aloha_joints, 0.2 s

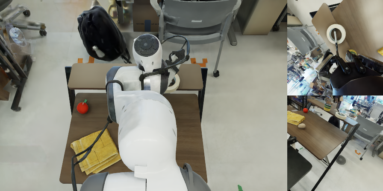R joints 1 44 -1 -82 -5 151 -58, 826 7 248, 40 -4 -92, -80 46 -37, 40. Camera 245 2 1034, 51 3 -86, 5 -100 -1
[0.026, 0.765, -0.015, -1.438, -0.083, 2.631, -1.005, 0.44]

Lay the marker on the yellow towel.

[-0.021, 0.827, 0.035, -1.349, -0.068, 2.616, -1.106, 0.43]
